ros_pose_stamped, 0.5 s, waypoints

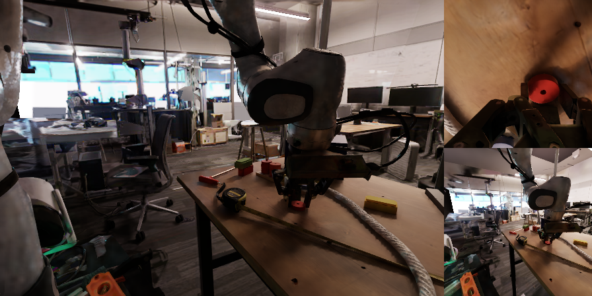R 537 -30 16, 20 19 -96, -72 70 -1, 35. Camera 65 -296 269, 64 74 -22, 76 -65 -2
pose: {position: {x: 0.5367, y: -0.0299, z: 0.0162}, orientation: {x: -0.385, y: 0.912, z: 0.051, w: 0.131}}
gripper: {position: 0.0350}

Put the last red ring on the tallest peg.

pose: {position: {x: 0.5310, y: -0.0195, z: 0.1417}, orientation: {x: -0.400, y: 0.906, z: 0.055, w: 0.129}}
gripper: {position: 0.0001}
